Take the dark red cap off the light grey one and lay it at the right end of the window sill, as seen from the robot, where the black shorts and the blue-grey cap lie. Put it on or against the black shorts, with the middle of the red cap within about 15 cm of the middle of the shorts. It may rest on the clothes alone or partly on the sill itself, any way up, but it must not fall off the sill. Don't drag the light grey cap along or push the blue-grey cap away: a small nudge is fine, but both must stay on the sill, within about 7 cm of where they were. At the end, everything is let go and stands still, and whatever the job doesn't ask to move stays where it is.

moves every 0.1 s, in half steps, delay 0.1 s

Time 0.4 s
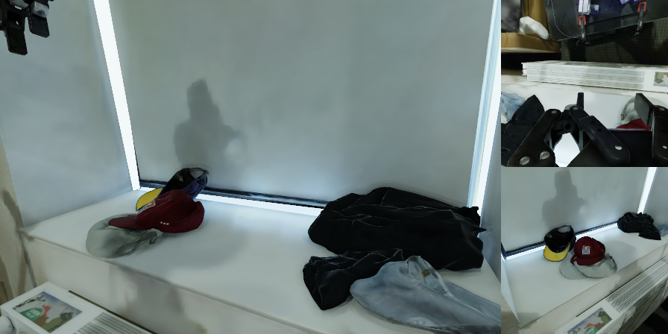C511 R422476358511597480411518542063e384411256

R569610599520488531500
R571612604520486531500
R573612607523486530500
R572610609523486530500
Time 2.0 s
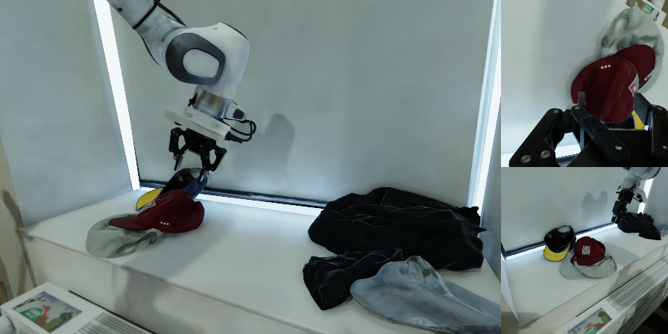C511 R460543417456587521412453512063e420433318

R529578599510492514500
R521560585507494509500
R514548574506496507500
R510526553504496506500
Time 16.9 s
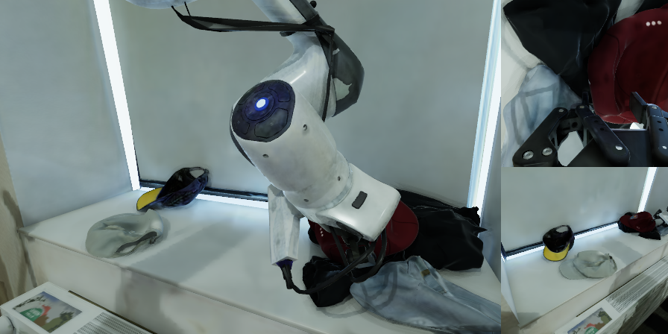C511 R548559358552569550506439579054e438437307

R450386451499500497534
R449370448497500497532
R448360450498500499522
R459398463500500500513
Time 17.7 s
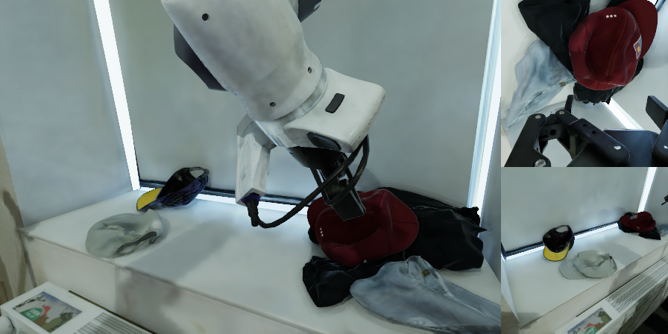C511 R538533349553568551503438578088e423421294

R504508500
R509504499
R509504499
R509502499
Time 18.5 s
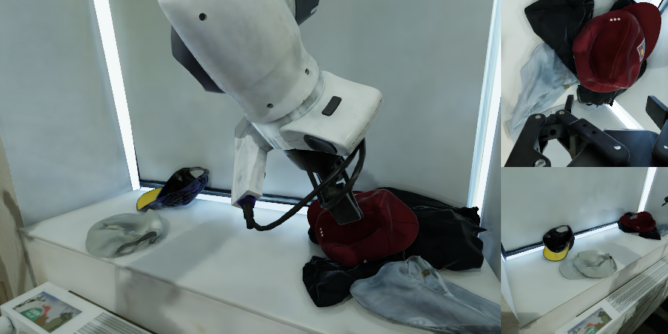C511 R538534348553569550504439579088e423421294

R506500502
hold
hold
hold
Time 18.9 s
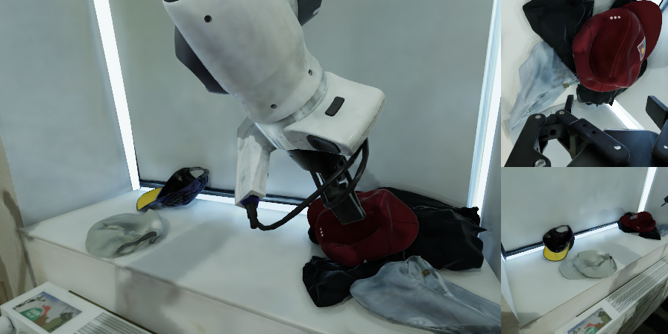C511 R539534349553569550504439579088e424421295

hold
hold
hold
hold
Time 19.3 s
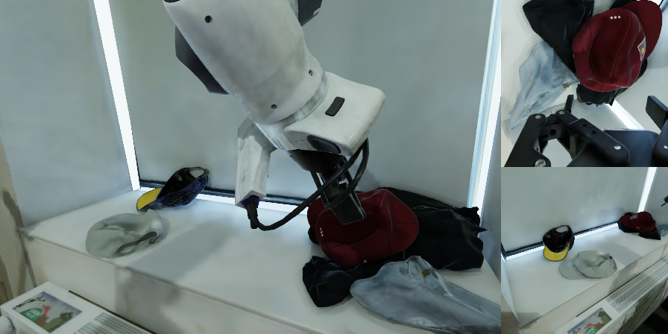C511 R539534349553569550504439579088e424421295

hold
hold
hold
hold
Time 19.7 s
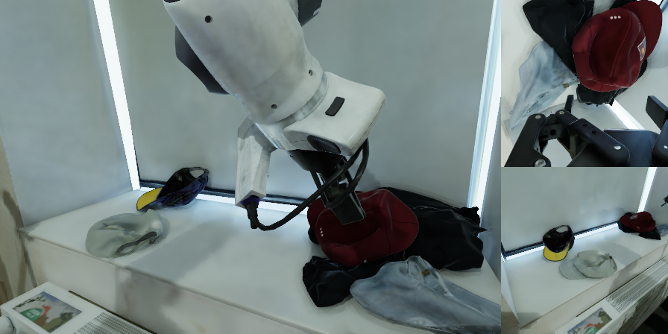C511 R539534349553569550504439579088e424421295

hold
hold
hold
hold
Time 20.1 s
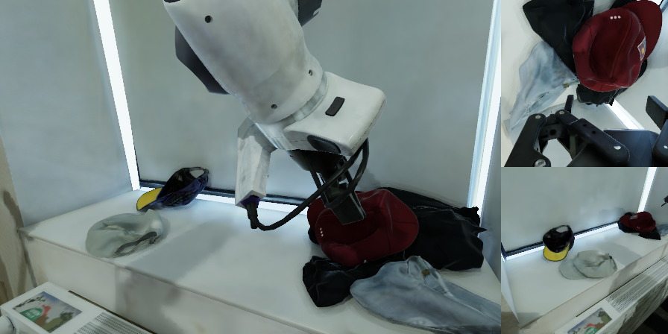C511 R539534349553569550504439579088e424421295

done
